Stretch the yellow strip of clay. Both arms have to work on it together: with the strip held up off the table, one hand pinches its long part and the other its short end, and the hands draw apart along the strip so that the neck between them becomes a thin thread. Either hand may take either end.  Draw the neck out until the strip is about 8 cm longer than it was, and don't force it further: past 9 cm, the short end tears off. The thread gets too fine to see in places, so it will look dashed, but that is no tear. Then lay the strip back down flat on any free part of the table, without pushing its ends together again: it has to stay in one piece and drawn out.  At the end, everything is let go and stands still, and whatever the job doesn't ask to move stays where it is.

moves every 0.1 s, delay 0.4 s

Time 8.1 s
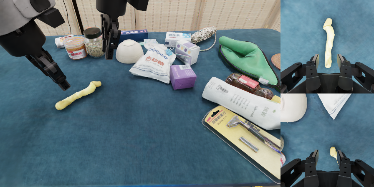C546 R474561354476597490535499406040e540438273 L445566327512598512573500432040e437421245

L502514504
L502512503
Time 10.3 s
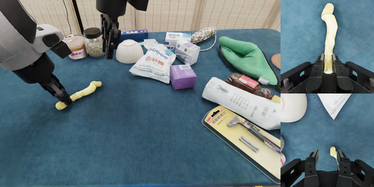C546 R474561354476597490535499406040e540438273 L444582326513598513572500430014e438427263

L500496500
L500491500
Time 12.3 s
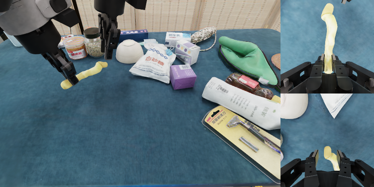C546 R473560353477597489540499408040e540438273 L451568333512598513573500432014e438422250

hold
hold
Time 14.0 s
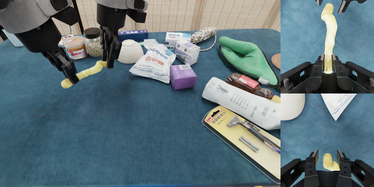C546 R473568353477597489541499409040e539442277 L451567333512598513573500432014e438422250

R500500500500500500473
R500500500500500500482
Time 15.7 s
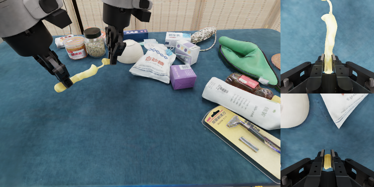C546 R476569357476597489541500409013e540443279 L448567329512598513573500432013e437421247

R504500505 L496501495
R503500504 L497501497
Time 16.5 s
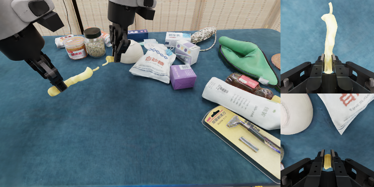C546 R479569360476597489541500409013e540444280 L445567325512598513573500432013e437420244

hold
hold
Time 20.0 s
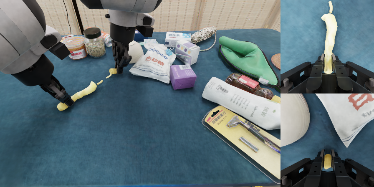C546 R479582361479598492541501409017e537450284 L445582325515598516573500432018e440427264

R501477500 L500478497
R502470501 L499471496
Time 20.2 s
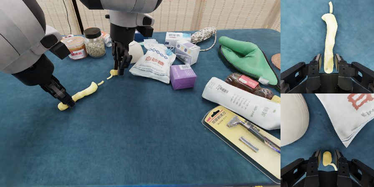C546 R479582361479598492541501409035e537450284 L445582326515598516573500432034e440427263

R505466502 L496466493
R506466504 L494466492
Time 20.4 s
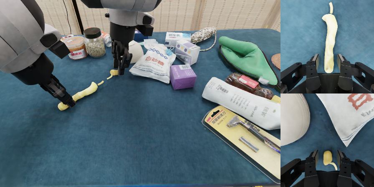C546 R479580361479598492541501409040e538449284 L445581326515598516573500432040e440426262

R507473505 L493472491
R506477506 L493476492
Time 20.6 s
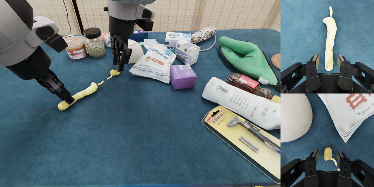C546 R479576361479598492541501409040e538447282 L445576326515598516573501432040e439424256

R504486504 L495486493
R503491503 L496491495
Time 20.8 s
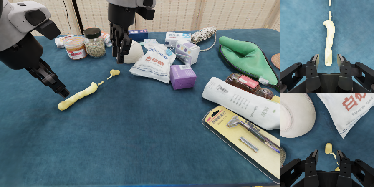C546 R480568362480598492541501409040e540444279 L444569325515598517573500432040e438421246

R501496501 L499497497
hold
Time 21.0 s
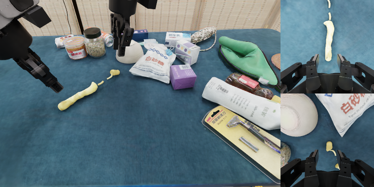C546 R482562363480598492541501409040e541441277 L443563323515598516573500432040e436419237

hold
hold
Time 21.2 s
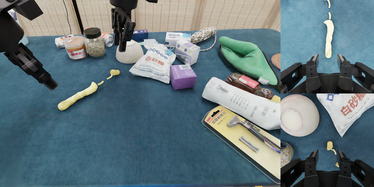C546 R482560364479598492541501409040e541441277 L442560322515598516573500432040e435419232

hold
hold
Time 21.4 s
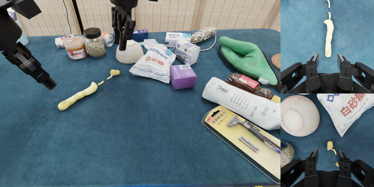C546 R483559365479598492541501409040e542441277 L441559322515598516573500432040e435419231

hold
hold
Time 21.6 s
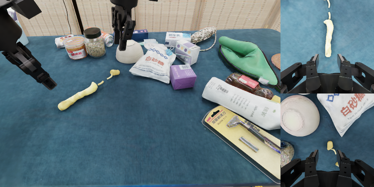C546 R483559365479598492541501409040e542441277 L441559322515598516573500432040e435419231

hold
hold
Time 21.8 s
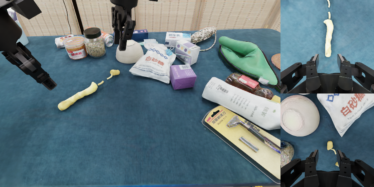C546 R483559365480598492541501409040e542441277 L441560322515598516573500432040e435419231

hold
hold
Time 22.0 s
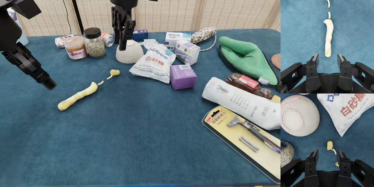C546 R483559365479598492541501409040e542441277 L441560322515598516573500432040e435419231

hold
hold
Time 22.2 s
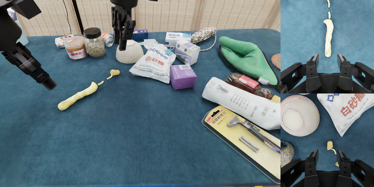C546 R482559365479598492541501409040e542441277 L441560322515598516573500432040e435419231

hold
hold
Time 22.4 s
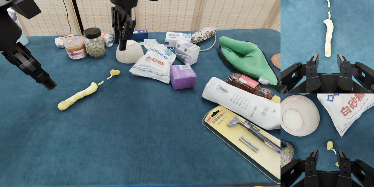C546 R482559365479598492541501409040e542441277 L441559322515598516573500432040e435419231

done
